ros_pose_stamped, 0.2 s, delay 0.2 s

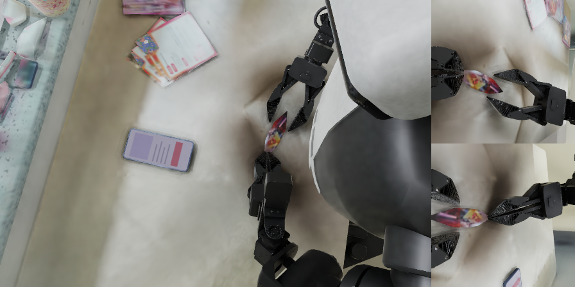R 105 -90 9, 23 82 -53, 96 -28 0, 45. L 125 -4 12, 8 -80 -59, -99 -10 0, 0. Camera 216 171 919, 4 -20 -98, -98 -19 0
right_pose: {position: {x: 0.1052, y: -0.0899, z: 0.0089}, orientation: {x: -0.697, y: -0.526, z: -0.389, w: 0.292}}
right_gripper: {position: 0.0450}
left_pose: {position: {x: 0.1254, y: -0.0036, z: 0.0117}, orientation: {x: 0.662, y: -0.597, z: 0.337, w: 0.304}}
left_gripper: {position: 0.0000}

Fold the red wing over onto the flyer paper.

right_pose: {position: {x: 0.1042, y: -0.0897, z: 0.0091}, orientation: {x: -0.698, y: -0.526, z: -0.389, w: 0.292}}
right_gripper: {position: 0.0272}
left_pose: {position: {x: 0.1252, y: -0.0034, z: 0.0120}, orientation: {x: 0.662, y: -0.596, z: 0.337, w: 0.304}}
